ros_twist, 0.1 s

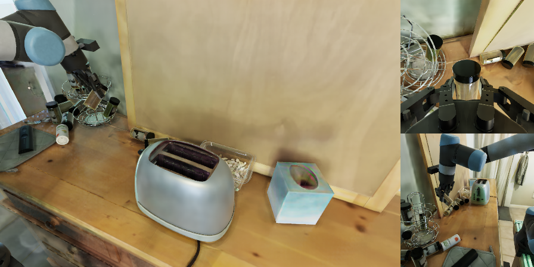R 502 62 199, 30 -14 -94, -19 -98 9, 40. Camera 35 -561 526, 75 34 -57, 44 -90 5

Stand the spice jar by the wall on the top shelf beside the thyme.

twist: {linear: {x: -0.047, y: 0.144, z: 0.093}, angular: {x: 0.12, y: -0.41, z: 0.03}}
gripper: {position: 0.000}
